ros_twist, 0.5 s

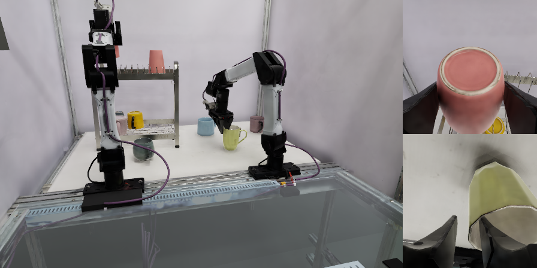R 277 -178 104, 17 3 -99, 31 -95 3, 28. L 481 326 518, 99 1 14, 1 -100 0, 71. Camera -824 188 469, 92 -22 -31, -23 -97 0

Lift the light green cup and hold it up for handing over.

right_twist: {linear: {x: 0.001, y: 0.000, z: -0.001}, angular: {x: 0.00, y: 0.00, z: 0.00}}
right_gripper: {position: 0.000}
left_twist: {linear: {x: 0.036, y: -0.004, z: -0.103}, angular: {x: 0.00, y: 0.25, z: -0.01}}
left_gripper: {position: 0.031}
